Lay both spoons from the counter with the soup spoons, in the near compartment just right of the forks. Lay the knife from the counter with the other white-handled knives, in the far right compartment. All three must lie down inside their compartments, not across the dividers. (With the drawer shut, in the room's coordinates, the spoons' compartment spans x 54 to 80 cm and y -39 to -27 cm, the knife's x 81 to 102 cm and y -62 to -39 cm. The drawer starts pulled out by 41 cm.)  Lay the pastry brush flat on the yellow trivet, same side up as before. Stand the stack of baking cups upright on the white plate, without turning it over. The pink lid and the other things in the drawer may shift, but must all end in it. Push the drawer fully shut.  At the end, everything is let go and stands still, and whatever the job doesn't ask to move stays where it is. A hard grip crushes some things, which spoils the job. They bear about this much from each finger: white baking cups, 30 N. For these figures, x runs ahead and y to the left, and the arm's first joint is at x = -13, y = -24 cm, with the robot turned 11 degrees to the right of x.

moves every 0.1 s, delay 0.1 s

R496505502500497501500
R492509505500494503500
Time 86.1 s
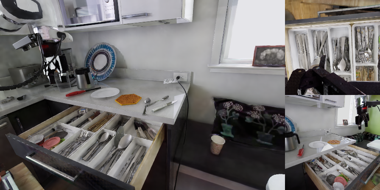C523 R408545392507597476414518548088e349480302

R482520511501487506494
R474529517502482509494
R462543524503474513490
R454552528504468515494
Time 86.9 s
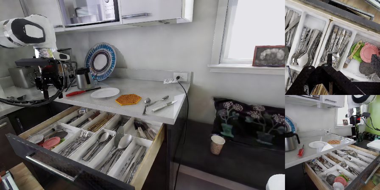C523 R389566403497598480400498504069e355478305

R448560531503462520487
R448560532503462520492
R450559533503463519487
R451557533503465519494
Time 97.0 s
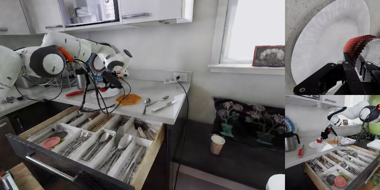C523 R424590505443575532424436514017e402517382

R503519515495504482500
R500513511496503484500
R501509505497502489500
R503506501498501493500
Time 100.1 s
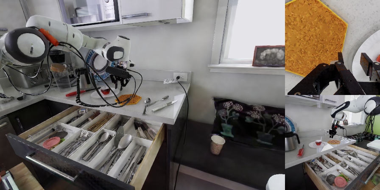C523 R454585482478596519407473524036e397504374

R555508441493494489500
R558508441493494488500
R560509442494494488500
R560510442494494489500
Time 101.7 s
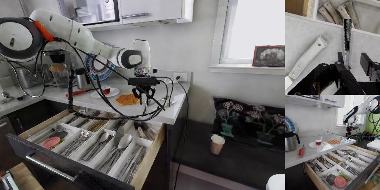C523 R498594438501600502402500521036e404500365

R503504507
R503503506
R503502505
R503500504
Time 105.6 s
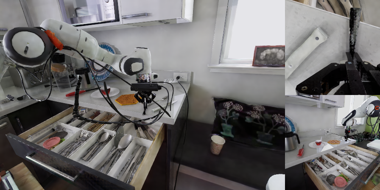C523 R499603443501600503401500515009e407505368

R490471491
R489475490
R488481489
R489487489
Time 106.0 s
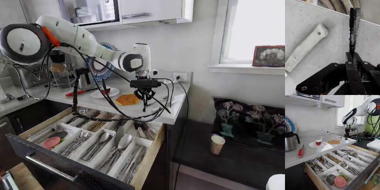C523 R499597443502600505401501516009e406503367

R490491490497500501491
R490493490497500501491
R490493490497500501491
R491493490497500501491
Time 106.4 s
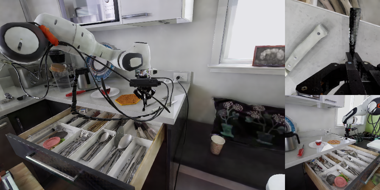C523 R498597443501600506401500516009e405502366

R492493491
R494494494
R496496497
R498499499
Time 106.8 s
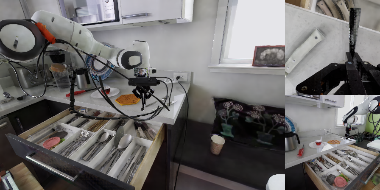C523 R496595441500600504401500515009e405501365

hold
R502502500
R503502501
R503501501
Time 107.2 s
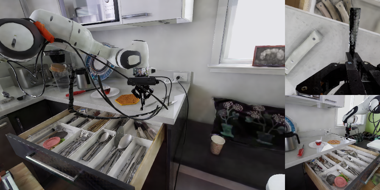C523 R495594440500600503401500515009e404500365

R503501501
R503501501
R503501501
R503501501
R503501501
R497501497
R491501493500501500491
R477502484500503500491
R463501476501504499491
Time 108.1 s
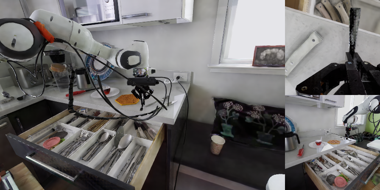C523 R495595440500600502401500516009e403499364

R443500463501505499491
R426498453502506499491
R414498445502507500491
R408498440503507500491
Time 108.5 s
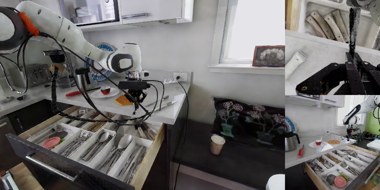C523 R483597432501600501402501522009e396491358

R409507440503508500491
R413515442504508500491
R422530449504507499491
R430540455503507499491
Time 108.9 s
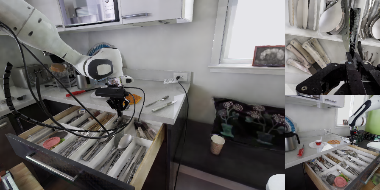C523 R461601416501600501405500530009e384481342

R435551460503507499491
R439557464503507499491
R447556469503507498491
R454553473503506498491
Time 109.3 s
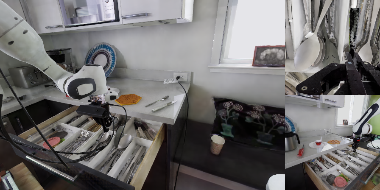C523 R443617404501600502407500537009e380478336

R468545481502505499491
R479541488502503499491
R489533495502503500491
R495528499
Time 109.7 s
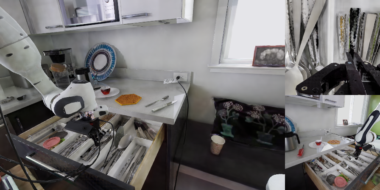C523 R433631396502600503409501541009e381479339

R499520501
R501515502
R502508503
R503503503
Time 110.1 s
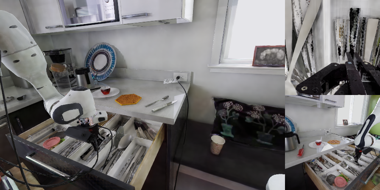C523 R431638395502600503409500542009e383481345

R503500503502499500517
R503499504502499500517
R503500504502499500517
R503500504502499500507
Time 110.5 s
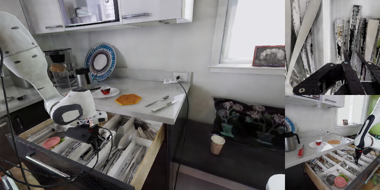C523 R431638395502600503409500542018e383481346

R503500502
R504500501
R503501500
R502501500
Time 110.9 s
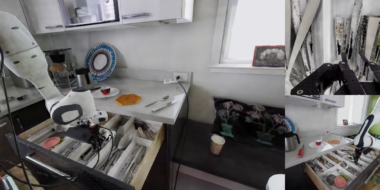C523 R431638396502600505409500541026e383481346

hold
hold
hold
hold
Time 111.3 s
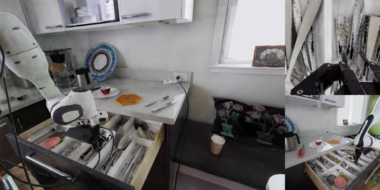C523 R432638396502600505409500541026e384482346

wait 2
R500494500
R500488500
R498474500
R495461500499501500500
R481453502498502500500
R467449504498504501500
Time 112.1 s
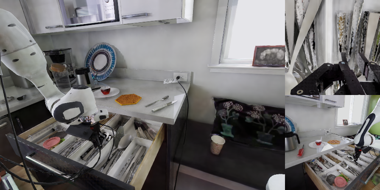C523 R432634398502600505409500541026e382480342

R445460509498505501500
R426473513498507502500
R412487515497507502500
R406496515495508501500
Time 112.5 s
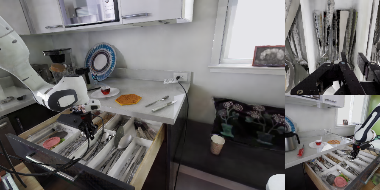C523 R419624404501600504411499545026e374477333

R406500515495508501500
R408502516495509501500
R417505514495509501500
R425509513496509502500
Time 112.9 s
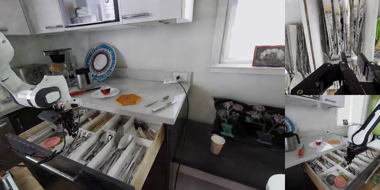C523 R391625411500600501413499550026e369476332

R443516509496508502500
R458521508496506501500
R477522505497505501500
R489521504498504500500
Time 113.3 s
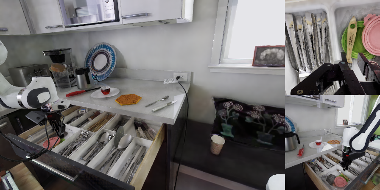C523 R373628414498600498416499554026e366477337

R496515502498503500500
R498508501
R499503501
hold
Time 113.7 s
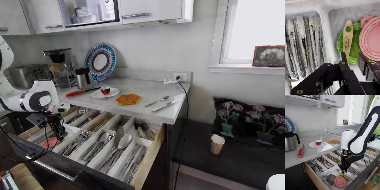C523 R372633414497600497417499556026e368478342

hold
hold
hold
hold
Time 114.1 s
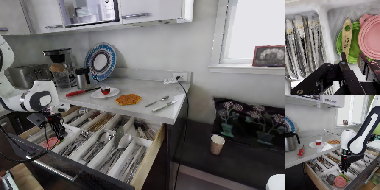C523 R372633415497600497418499557026e368479343

hold
R501500498
R501500498
R501500498
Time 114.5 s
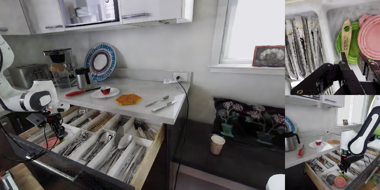C523 R371633415498600497418500557026e368479343

R501500498
hold
hold
hold
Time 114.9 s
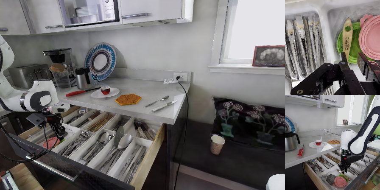C523 R372633415498600497418500557026e368479343

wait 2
R500503500
R501506500
R503515501
R504522502
R504524503
R503524504
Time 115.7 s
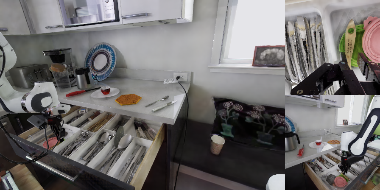C523 R372636413498600495417501556026e368479345

R502519505
R501514506
R501510507
R500508507
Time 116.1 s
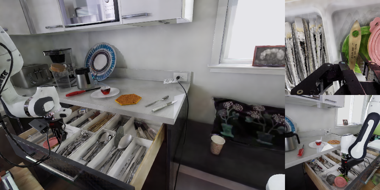C523 R373641413498600495417502556026e370481351

R500506506
R500505506
R500504505
R501502506
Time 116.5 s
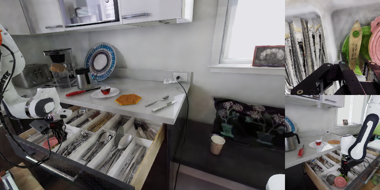C523 R373642413498600495417502556026e370482352

R501502506503500500474
R501501506503500500474
R499502506503500500477
R496502507503500500484
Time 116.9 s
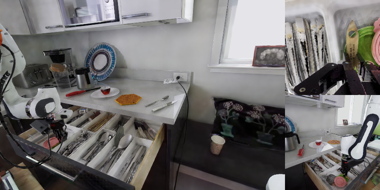C523 R374642413499600495418502557016e371482352

R496502507503500500484
R496502507503500500484
R496499506
R495497505
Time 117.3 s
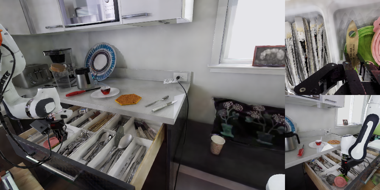C523 R374642413499600496417501556016e371482352

R496488501
R496479498
R497467497
R497457494
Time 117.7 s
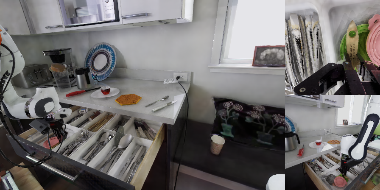C523 R372641415499600497417500556015e370482351

R498458492
R498462491
R499473489
R499481489
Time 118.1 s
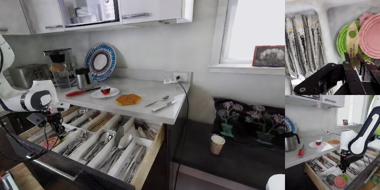C523 R372631416500600498418501557015e368478342

R498489488
R498492489
R498494490
R498494491
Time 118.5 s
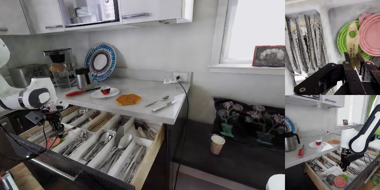C523 R372629415500600498418501557015e367478339

R498494491
R498494491
R498494492
R499495494
R500497497
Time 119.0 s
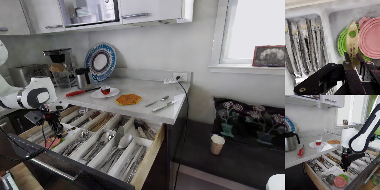C523 R371628414499600497418501557015e366477337

R501499499
hold
R502502501
R502502501
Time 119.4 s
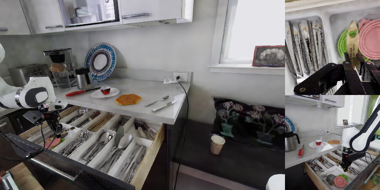C523 R371627413499600497417500556015e366477335

R502502501
R501502501
R500502501
R500502501
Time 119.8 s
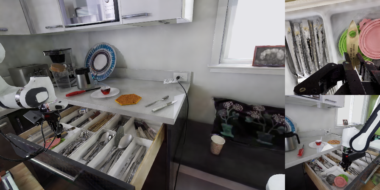C523 R372627413499600497418500557015e366477335

R500502501
R500502501
R504497504
R509493507
R522481516
R533469523501499500490
R547455531502498499490
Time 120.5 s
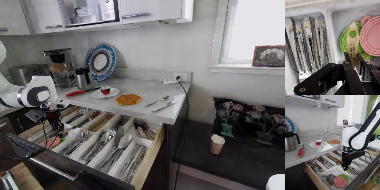C523 R374626415498600497417500556015e366477335

R557445536502498499490
R563440538502498498490
R566439538502497498490
R569447540502497497490
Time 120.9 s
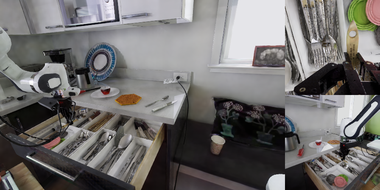C523 R389611425498600500417498555015e368476333

R571456541501497497490
R576470544500497497490
R580483548500497497490
R582494550499497497490
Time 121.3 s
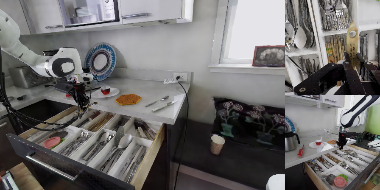C523 R409596437499600504416497554015e371477335

R582500551498497497490
R583501553498497497490
R585500555499497497490
R585500556499497497490
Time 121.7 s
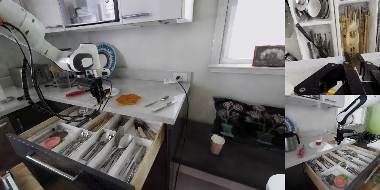C523 R431594450500600506414497551015e380482349

R584501555499497498490
R576505551
R568509548499499499490
R553515540
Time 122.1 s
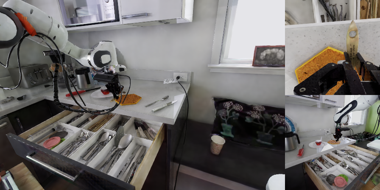C523 R453593464502600506413498549015e390492362

R542519534
R529519525
R520517519
R513512513
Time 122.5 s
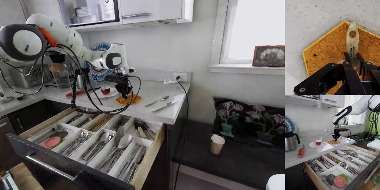C523 R464598472501600506413498549015e398501371

R508507509
R505503506
R504501504
R503500503
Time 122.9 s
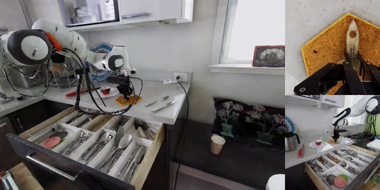C523 R466601474501600506413498549015e400505373

R503501502
R503501502500500499516
R503501502500500499516
R502501501500500499516
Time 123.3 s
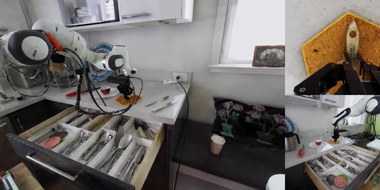C523 R467601474501600506413498549016e400505373

R501501501500500499515
R500501501500500499506
hold
hold
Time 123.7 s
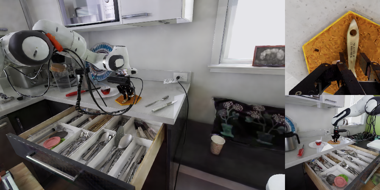C523 R467601474502600506413499549032e400505374

hold
hold
hold
hold
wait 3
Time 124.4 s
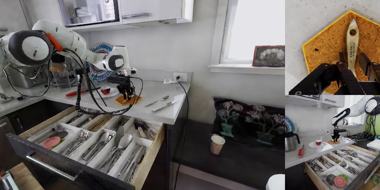C523 R467601474502600506413499549032e399505374

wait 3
R499498499
R499495499
R502489499
R504483498500502500500
R517477492500507499500
R529473486500512499500
R545475477501519499500
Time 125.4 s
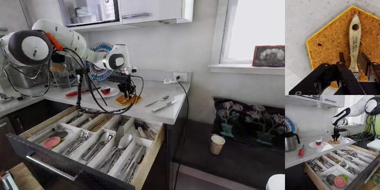C523 R470598475504600508414500551032e400505374

R557478472501524499500
R565485469501527499500
R568491470501528499500
R567500474501524500500
